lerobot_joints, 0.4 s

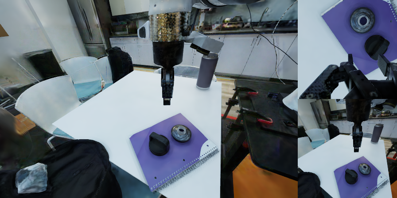R joints 16 14 13 -127 -5 141 12, 480 266 190, -1 0 -100, -32 95 0, 48. Camera 392 548 400, 39 -71 -59, -90 -43 -7
{"j1.pos": 16.0, "j2.pos": 14.1, "j3.pos": 12.8, "j4.pos": -127.1, "j5.pos": -4.8, "j6.pos": 141.1, "j7.pos": 12.2, "grip.pos": 55}

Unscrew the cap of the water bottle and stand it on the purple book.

{"j1.pos": 16.1, "j2.pos": 13.6, "j3.pos": 12.8, "j4.pos": -127.5, "j5.pos": -4.9, "j6.pos": 141.2, "j7.pos": 12.4, "grip.pos": 55}
